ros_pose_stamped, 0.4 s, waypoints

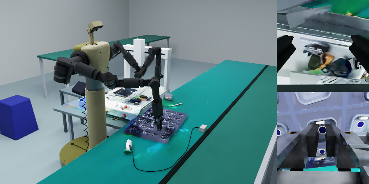R 600 -188 40, 12 5 -99, 20 98 7, 10. L 406 427 118, -1 0 -100, 1 -100 0, 78. Camera 984 -1679 859, -32 88 -34, 94 34 0
right_pose: {position: {x: 0.6003, y: -0.1884, z: 0.0403}, orientation: {x: 0.104, y: 0.993, z: 0.031, w: 0.056}}
right_gripper: {position: 0.0104}
left_pose: {position: {x: 0.4062, y: 0.4273, z: 0.1179}, orientation: {x: -1.000, y: -0.003, z: 0.006, w: 0.002}}
left_gripper: {position: 0.0776}

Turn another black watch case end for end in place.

right_pose: {position: {x: 0.6002, y: -0.1884, z: 0.0355}, orientation: {x: 0.104, y: 0.993, z: 0.031, w: 0.057}}
right_gripper: {position: 0.0044}
left_pose: {position: {x: 0.4063, y: 0.4271, z: 0.1177}, orientation: {x: -1.000, y: -0.003, z: 0.006, w: 0.002}}
